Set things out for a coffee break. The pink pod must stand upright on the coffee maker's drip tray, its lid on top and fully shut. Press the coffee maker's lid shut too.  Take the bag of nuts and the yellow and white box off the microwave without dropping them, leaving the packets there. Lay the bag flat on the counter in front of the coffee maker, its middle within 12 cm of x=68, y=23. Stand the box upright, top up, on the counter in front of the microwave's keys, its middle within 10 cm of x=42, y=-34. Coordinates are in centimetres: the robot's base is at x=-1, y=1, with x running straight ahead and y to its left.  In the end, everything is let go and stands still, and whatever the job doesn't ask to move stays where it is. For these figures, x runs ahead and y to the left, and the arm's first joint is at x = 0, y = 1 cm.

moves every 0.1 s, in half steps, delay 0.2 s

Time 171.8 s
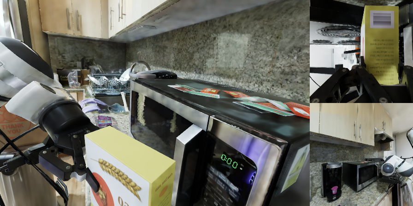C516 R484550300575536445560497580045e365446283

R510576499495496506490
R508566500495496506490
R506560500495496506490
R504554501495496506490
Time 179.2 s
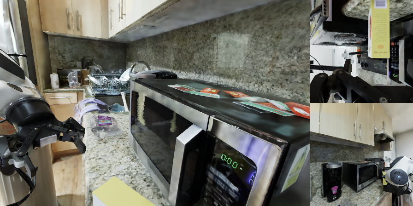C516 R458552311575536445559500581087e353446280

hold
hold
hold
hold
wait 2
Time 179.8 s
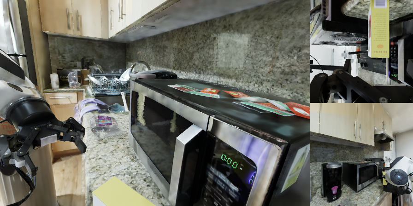C516 R459552311576536445559500581087e353446280

hold
hold
hold
hold
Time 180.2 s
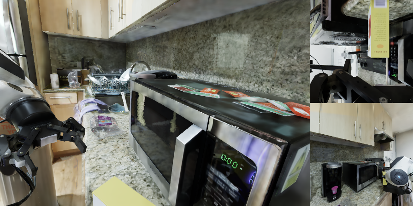C516 R459552311576536445558500581087e353446280

done
